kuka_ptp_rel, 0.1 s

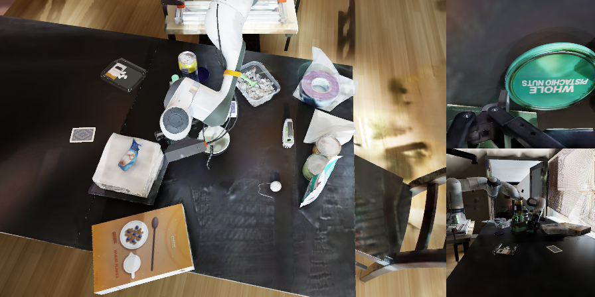R joints 8 81 -42 -52 28 101 139, 635 -218 12, -42 -17 -89, 35 -94 1, 85. Camera 1186 -33 950, -46 0 -89, -1 100 0

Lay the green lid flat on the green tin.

PTP_REL {A1 1.92, A2 -1.74, A3 -0.74, A4 -2.32, A5 -0.55, A6 0.62, A7 -2.10}
GRIP(44.8)
